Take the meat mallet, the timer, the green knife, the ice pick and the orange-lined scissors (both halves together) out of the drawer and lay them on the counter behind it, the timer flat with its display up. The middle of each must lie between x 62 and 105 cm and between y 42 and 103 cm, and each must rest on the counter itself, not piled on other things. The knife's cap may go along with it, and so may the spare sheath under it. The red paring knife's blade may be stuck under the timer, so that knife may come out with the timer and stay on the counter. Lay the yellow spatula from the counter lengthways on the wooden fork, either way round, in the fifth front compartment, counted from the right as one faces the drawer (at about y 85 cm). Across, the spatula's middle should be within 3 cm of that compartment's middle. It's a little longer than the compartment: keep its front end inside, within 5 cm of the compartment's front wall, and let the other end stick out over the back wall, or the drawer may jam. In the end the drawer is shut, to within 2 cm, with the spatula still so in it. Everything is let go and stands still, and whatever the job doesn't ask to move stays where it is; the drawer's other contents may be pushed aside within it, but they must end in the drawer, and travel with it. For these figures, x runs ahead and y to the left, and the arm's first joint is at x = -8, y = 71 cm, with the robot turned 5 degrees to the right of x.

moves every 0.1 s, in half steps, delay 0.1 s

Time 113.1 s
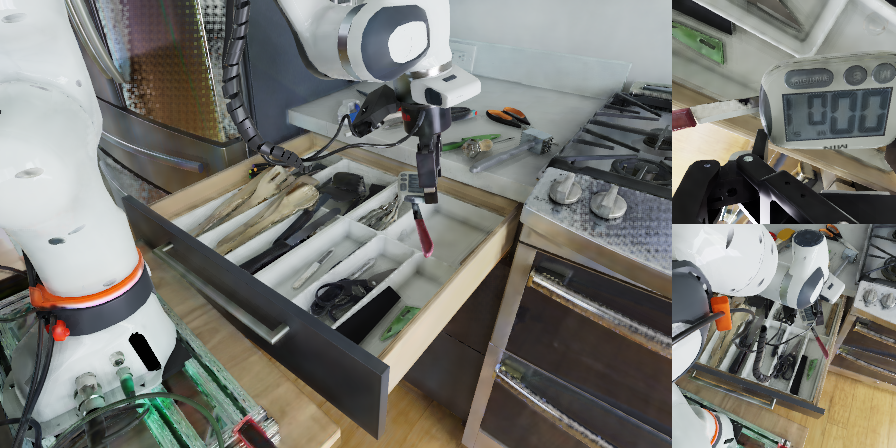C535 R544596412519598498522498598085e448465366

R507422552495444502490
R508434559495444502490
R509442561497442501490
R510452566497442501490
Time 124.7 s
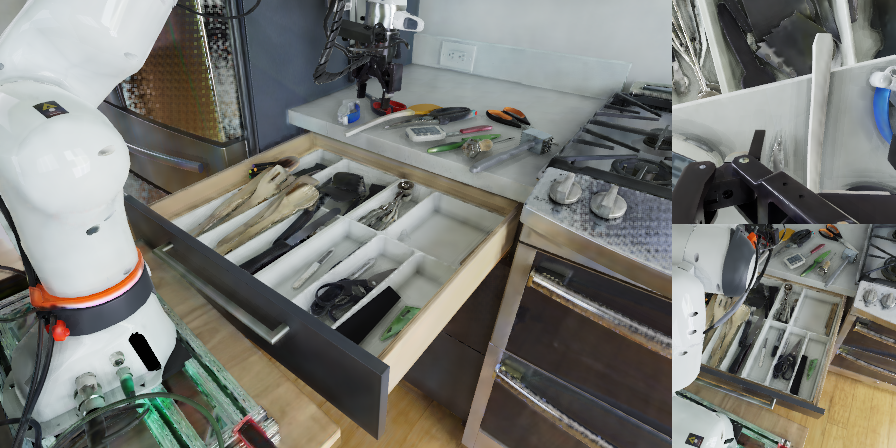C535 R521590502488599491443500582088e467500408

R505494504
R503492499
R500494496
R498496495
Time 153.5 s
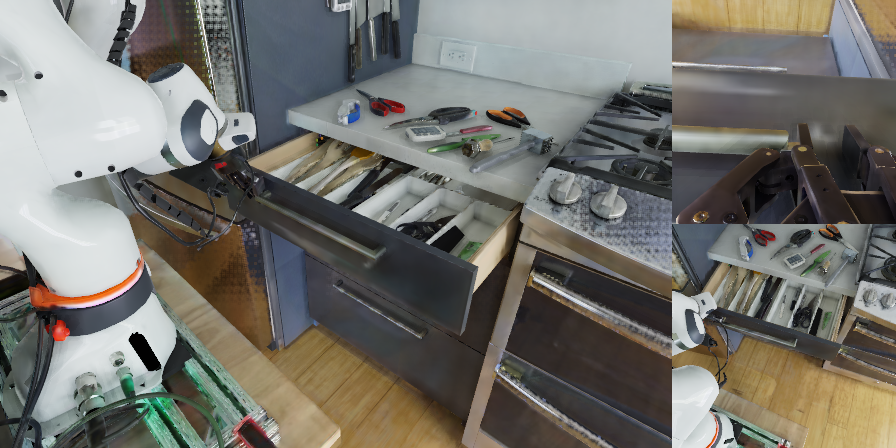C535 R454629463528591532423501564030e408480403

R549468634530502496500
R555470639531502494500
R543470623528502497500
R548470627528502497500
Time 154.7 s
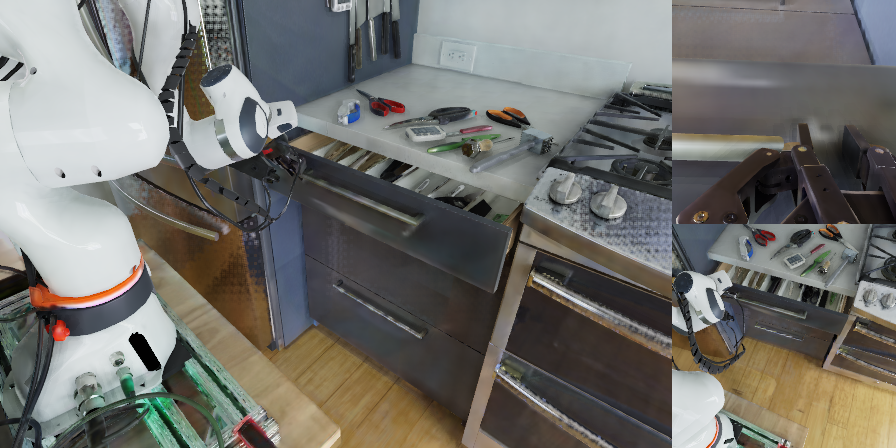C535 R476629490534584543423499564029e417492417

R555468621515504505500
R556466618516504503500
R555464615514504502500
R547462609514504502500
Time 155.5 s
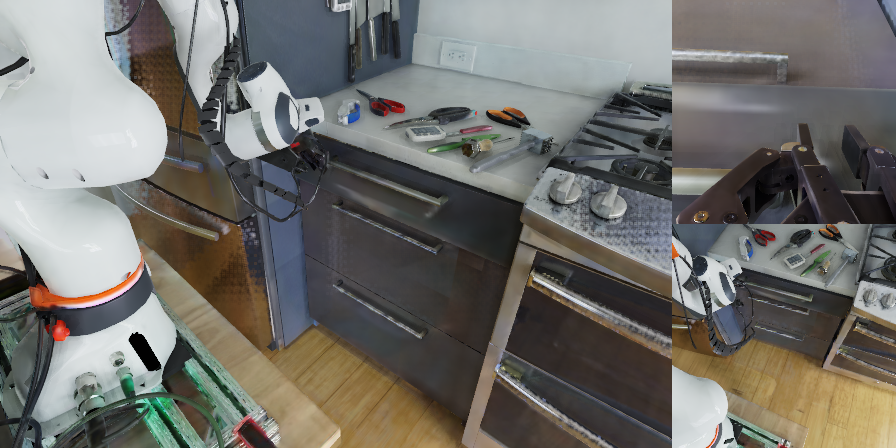C535 R489634504534585541424500564029e429499422

R509426592521500503500
R492414580523500504500
R479406565523500504500
R461380542521500503500
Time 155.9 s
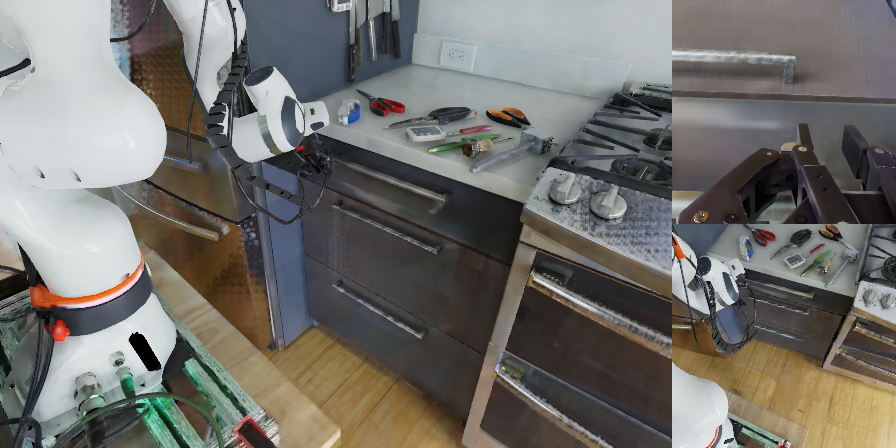C535 R491636505534585540424500565029e430501423

R442356517521500503500e448412441
R444356521523500504500e449414442
R454368529523502504500
R452350520524502506500
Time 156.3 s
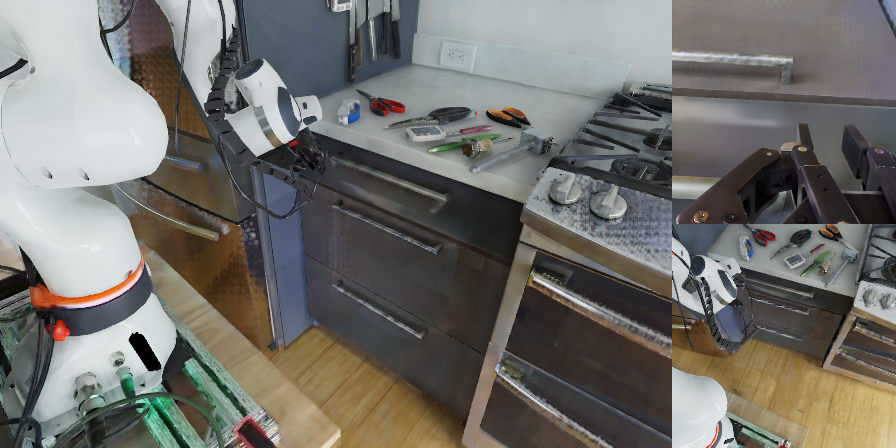C535 R488632502535585539423502564029e426497421

R443330509524502506500
R447344515524500506500
R450366523523500508500
R460398530520500509500
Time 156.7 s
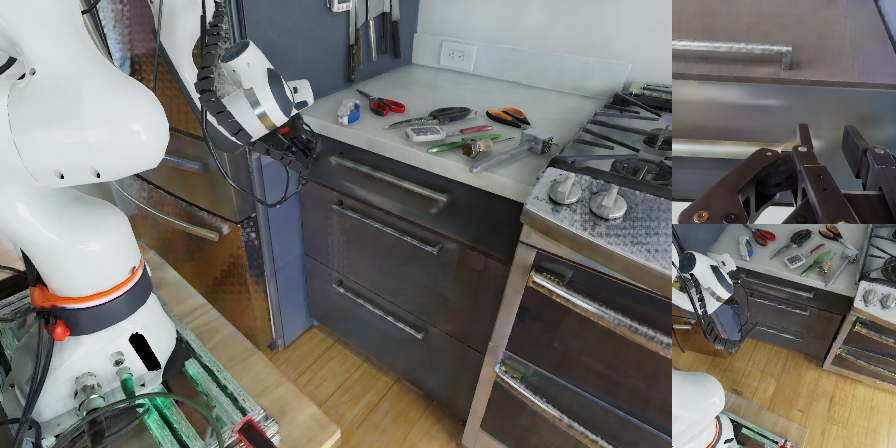C535 R484620498536584541423501564029e420489414

R475418537518500508500
R481424542517500506500
R483424547517500506500
R484428545515500505500
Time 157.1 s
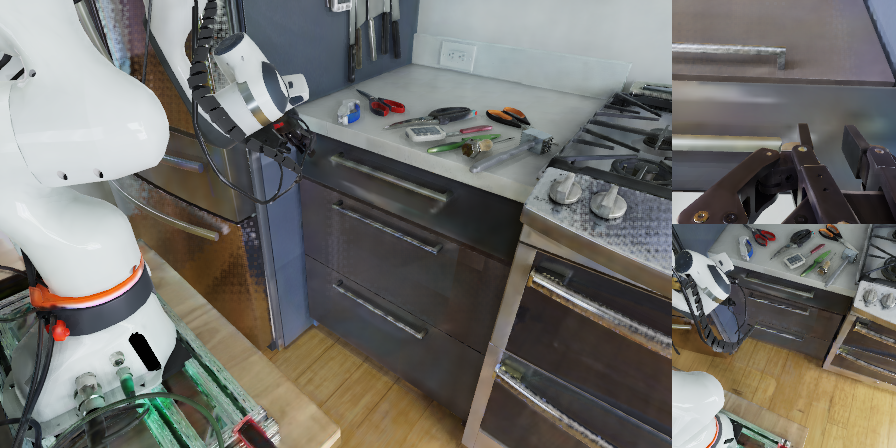C535 R481616497535584543424499565029e420485411

R488442536514500504500
R494464524508500501500
R499486513
R500502504
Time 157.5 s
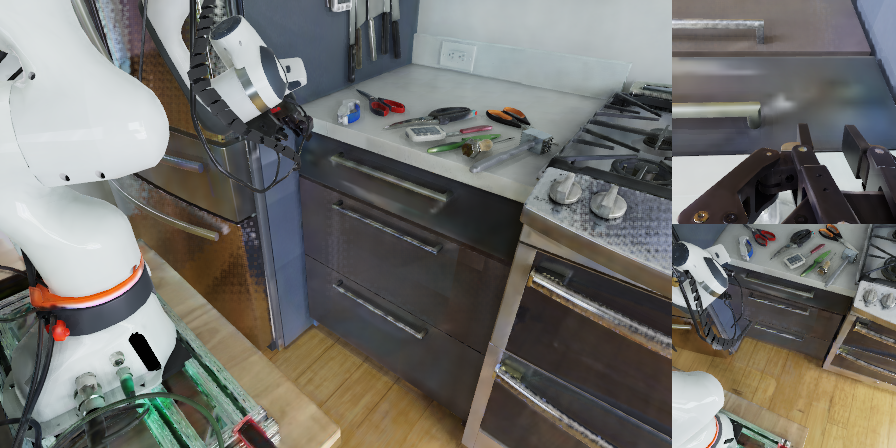C535 R479607502533581548423493564029e421481407

R502510501
R502510501
R504510502
R504508502
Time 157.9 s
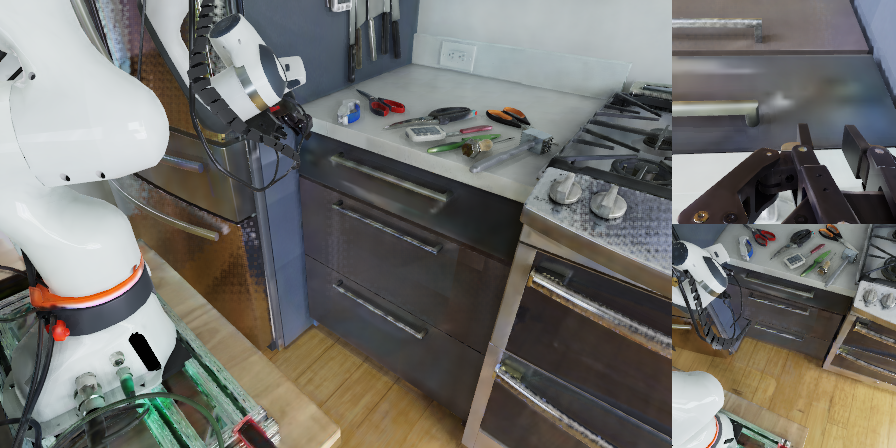C535 R479607502533581548424493564029e420481407

R504506502
R503504503
R502500505
R502498505
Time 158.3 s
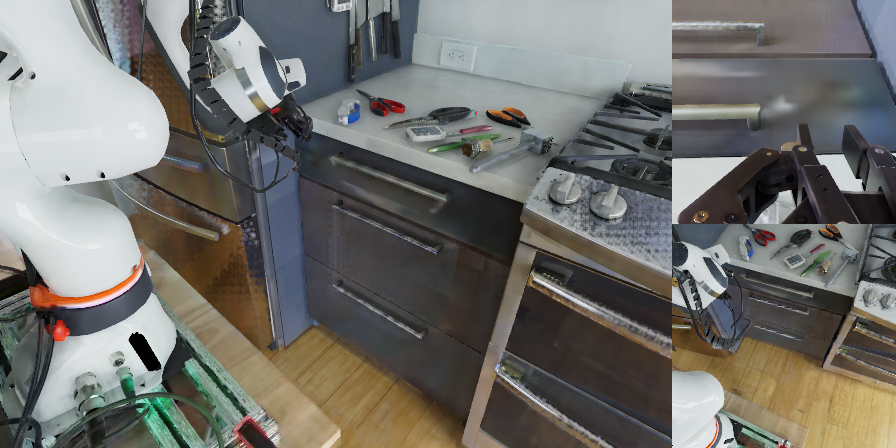C535 R479609502533582547424494564029e420482407

R501498503
hold
hold
hold
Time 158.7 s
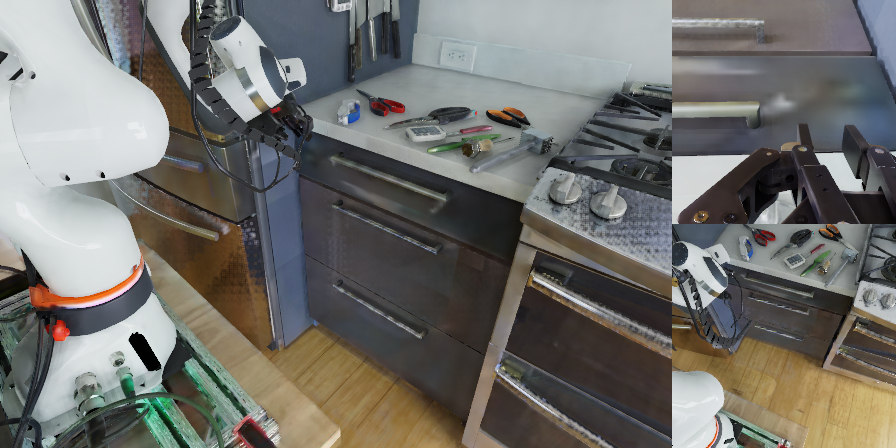C535 R480608502533581548424494564029e420482408

hold
hold
hold
hold
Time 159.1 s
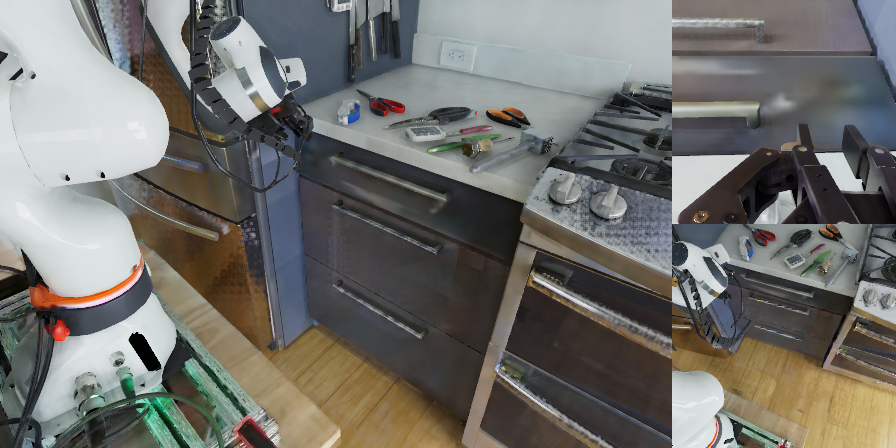C535 R480608502533581548424494564029e420482408

hold
hold
hold
hold
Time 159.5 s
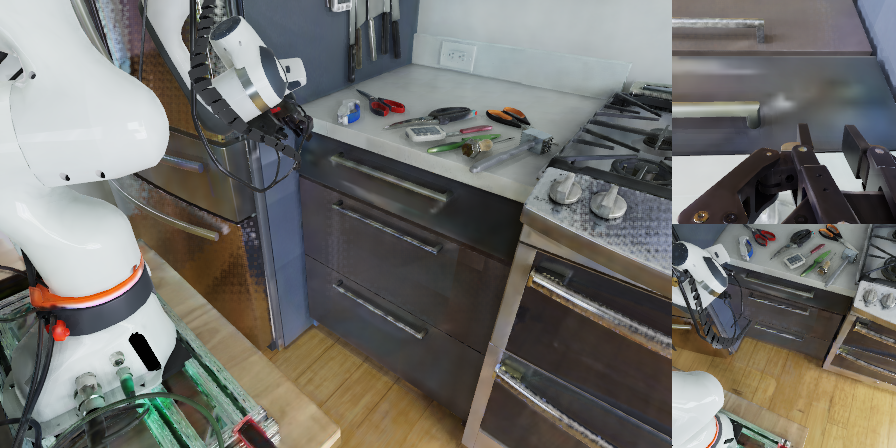C535 R480608502533581548424494564029e420482408

hold
hold
hold
hold
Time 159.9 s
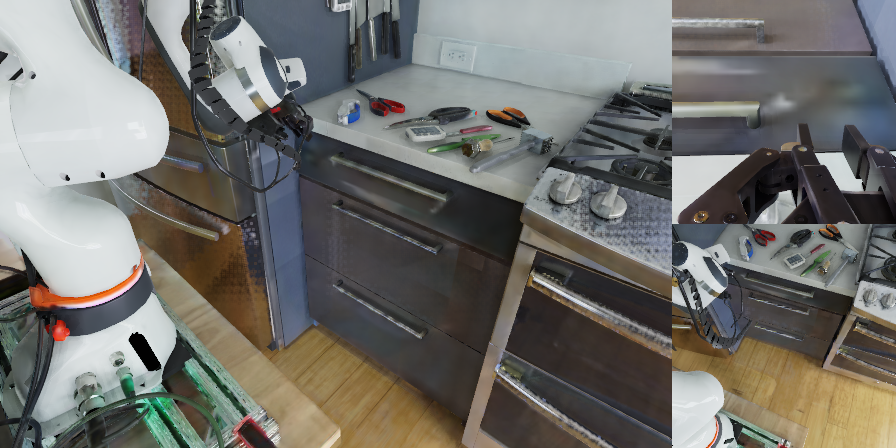C535 R480608502533581548424494564029e420482408

done
